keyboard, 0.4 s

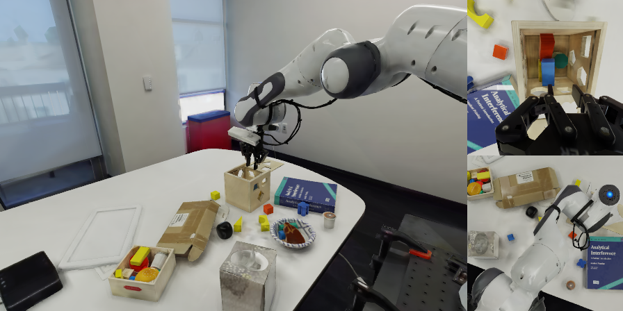R 65 440 1003, -9 99 9, -73 -13 67, 37. Camera 597, -1 36 93, 100 3 0

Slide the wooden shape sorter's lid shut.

> d40 f3 w22 i1
